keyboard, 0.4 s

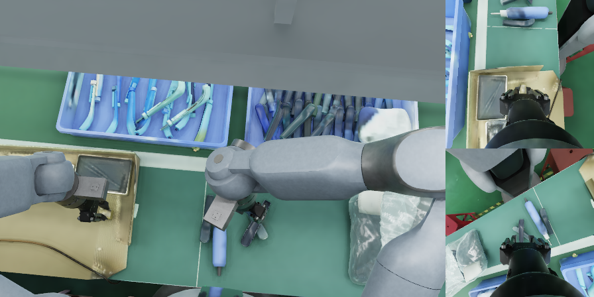R 66 1053 171, 17 98 -11, -84 20 50, 41. L -300 1127 191, 14 99 -8, -10 -7 -99, 23. Camera 1154, 0 95 31, 100 0 0

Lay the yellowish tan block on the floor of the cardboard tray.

R> d17 f24 w17 L> a1 z14
